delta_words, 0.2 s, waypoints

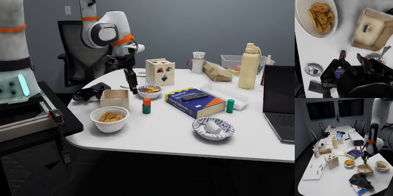R -62 349 938, 20 98 -4, -28 10 96, 54. Camera 449, 0 38 93, 100 0 0

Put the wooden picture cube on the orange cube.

R left 50 up 6 away 21 tipaway 2 cw 5 tipleft 5
